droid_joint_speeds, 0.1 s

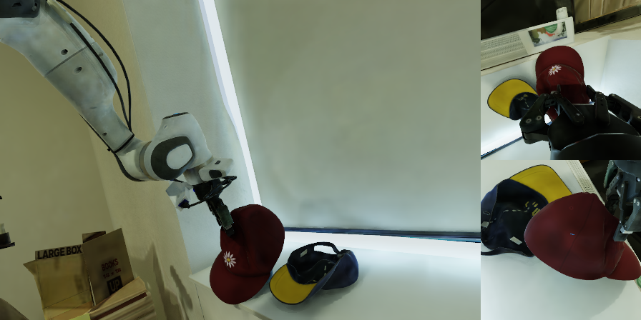R joints 5 11 3 -132 15 164 27, 610 92 180, 34 15 -93, 50 81 31, 64. Camera 45 -457 344, 79 61 2, 59 -76 -25

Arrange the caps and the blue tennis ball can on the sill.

[0.00, 0.03, 0.00, 0.02, 0.00, 0.01, 0.00, 0.27]
